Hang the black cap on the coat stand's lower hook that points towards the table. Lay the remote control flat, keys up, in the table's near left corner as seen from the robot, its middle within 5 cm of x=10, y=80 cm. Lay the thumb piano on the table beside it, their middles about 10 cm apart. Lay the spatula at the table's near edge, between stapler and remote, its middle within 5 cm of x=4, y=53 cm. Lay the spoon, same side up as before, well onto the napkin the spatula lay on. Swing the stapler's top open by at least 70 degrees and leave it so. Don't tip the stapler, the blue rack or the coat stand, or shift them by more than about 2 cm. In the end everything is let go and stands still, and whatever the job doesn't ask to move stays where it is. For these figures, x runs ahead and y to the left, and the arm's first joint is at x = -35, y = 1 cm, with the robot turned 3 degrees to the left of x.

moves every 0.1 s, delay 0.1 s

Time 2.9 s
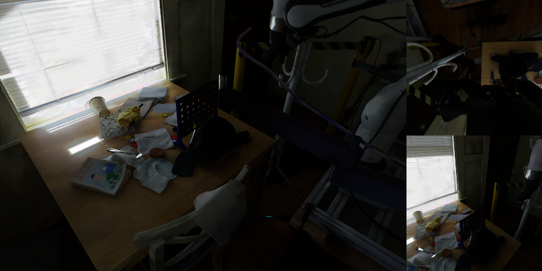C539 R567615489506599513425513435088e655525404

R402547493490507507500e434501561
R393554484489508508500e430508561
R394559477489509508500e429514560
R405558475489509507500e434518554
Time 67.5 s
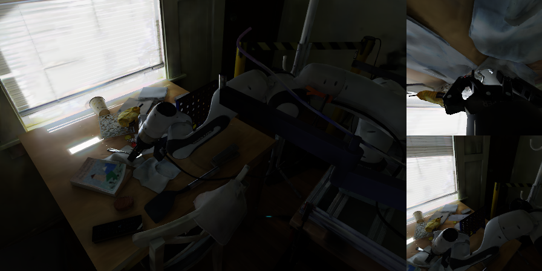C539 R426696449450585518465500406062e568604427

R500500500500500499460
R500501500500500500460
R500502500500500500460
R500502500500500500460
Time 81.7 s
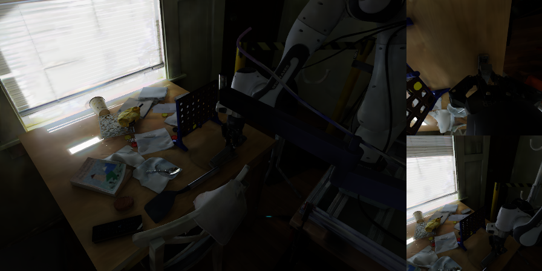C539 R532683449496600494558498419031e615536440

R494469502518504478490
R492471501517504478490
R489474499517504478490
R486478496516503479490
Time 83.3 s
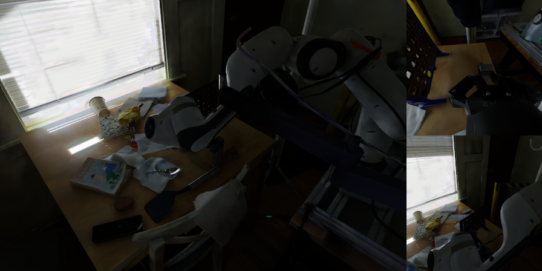C539 R519669440568555548558501418031e575572421

R487497496504503492490
R486497496505502491490
R486497495505502490490
R488498495504501492490
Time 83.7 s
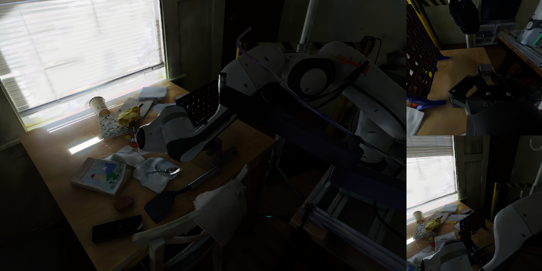C539 R517668440573546551557501418031e570583416

R490498495502502495490
R493498497500502497490
R494498498
R495498499497502500490
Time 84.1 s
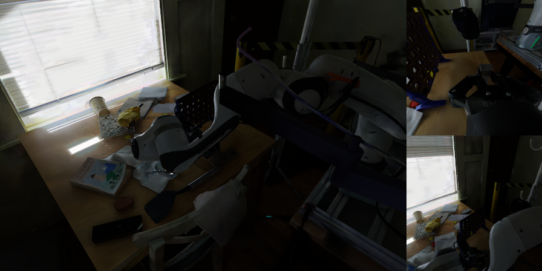C539 R516668439575540552557501418031e568592412

R495498499497501501490
R496498499497501501490
R496498498
R498498498
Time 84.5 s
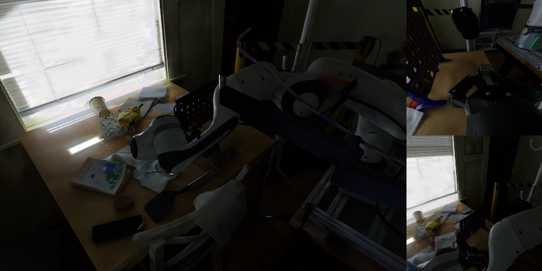C539 R515668439575541552556501417031e568593412

R499498498
R501498498
R502498497
R502498497
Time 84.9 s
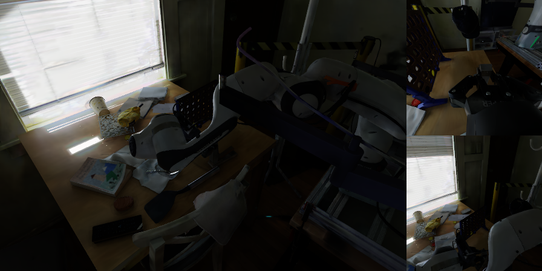C539 R514668439575542551556500417031e568594412

R502498497
R502498497
R503498498
R503498498
R503498499
R503498499
R502498499
R502498500
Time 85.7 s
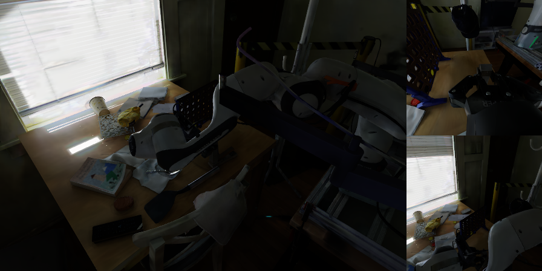C539 R514668439575543550556499417031e568594412

R502499500
R502499501
R502499501
R502499501
R501499501
hold
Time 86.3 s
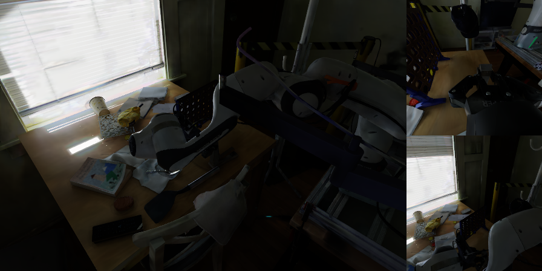C539 R515668438576542550556499417031e568594412

hold
hold
R500499501501500500523
R500499501501500500523
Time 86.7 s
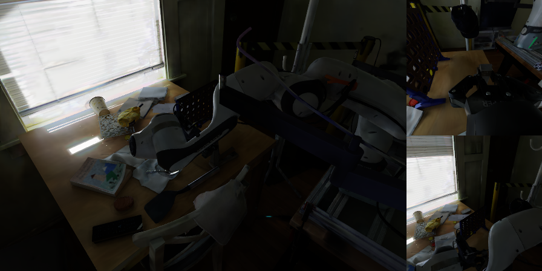C539 R515668438576542550556499417031e568594412

R500499501501500500523
R499499501501500501514
R499485501501500501505
R499470501
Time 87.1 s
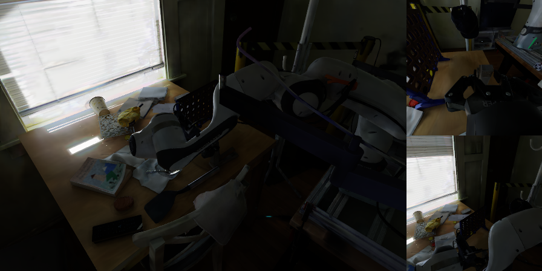C539 R515667438576542550556499417054e568592412

R499457501
R499450500
R500463500
R500479500
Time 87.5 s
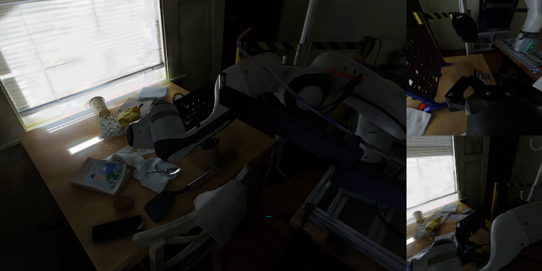C539 R514654439576542550554502416054e569587412

R501494500
R501503500498498498500
R501505500498498498500
R500505500
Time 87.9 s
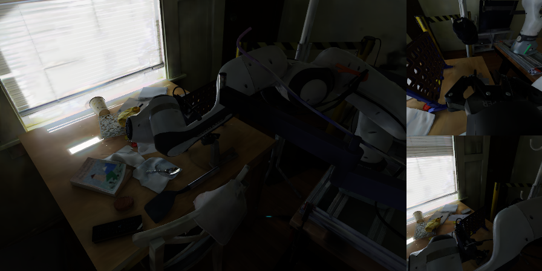C539 R515652439576542550555501416054e570584412

R498503500
R497502500
R497502500
R497502500
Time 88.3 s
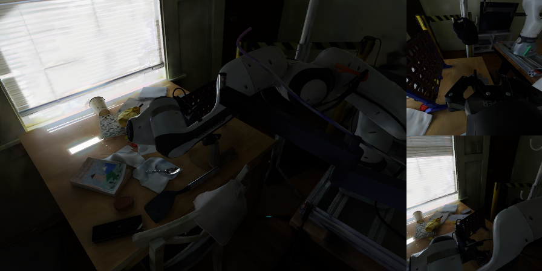C539 R515652438576541550556499417054e570584412

R497502501
R498501501
hold
hold
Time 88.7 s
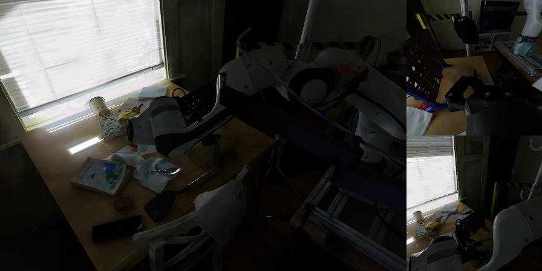C539 R515653439575542551556499417054e570584412

hold
hold
hold
hold
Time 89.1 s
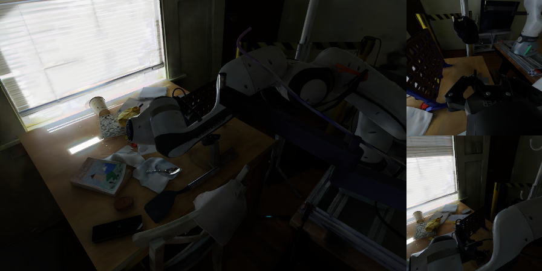C539 R515653439575542550556499417054e570584412

hold
hold
hold
hold
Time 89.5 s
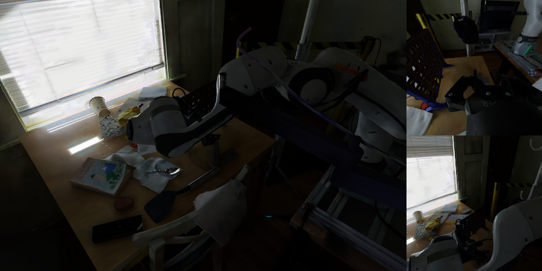C539 R515653439575542550556499417054e570584412

hold
hold
hold
hold
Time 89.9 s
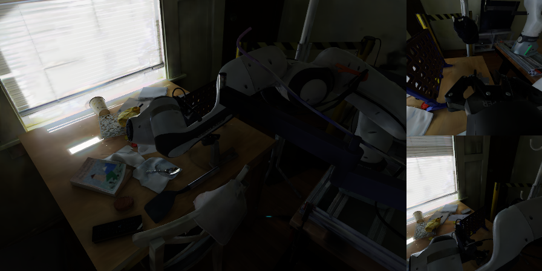C539 R515653439575542551556500417054e570584412

done
